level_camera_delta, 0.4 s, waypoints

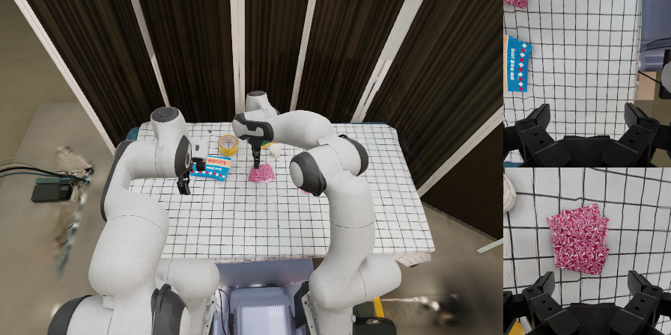R 37 1111 751, 2 95 -31, 5 -31 -95, 85. L -201 884 512, 2 100 -1, 2 -1 -100, 85. Camera 1202, 1 84 54, 100 -2 0

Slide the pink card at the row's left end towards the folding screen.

R488513502499501500500
